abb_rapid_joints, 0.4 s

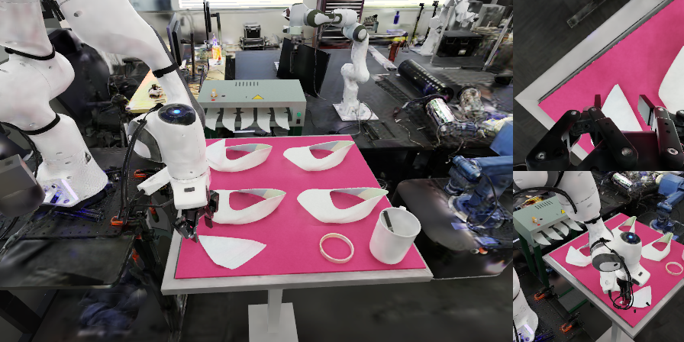R joints -8 17 -16 -147 14 163 -1, 400 -199 44, 1 0 -100, 60 80 0, 52. Camera 531 -680 632, 2 78 -63, 100 -4 0
MoveAbsJ [-8.0,16.9,-15.8,-146.9,14.3,163.3,-1.0], vmax, fine, tool0;
g_MoveTo 52.1;

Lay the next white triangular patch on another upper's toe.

MoveAbsJ [-9.5,20.4,-13.8,-145.9,16.7,165.7,-2.8], vmax, fine, tool0;
g_MoveTo 52.3;
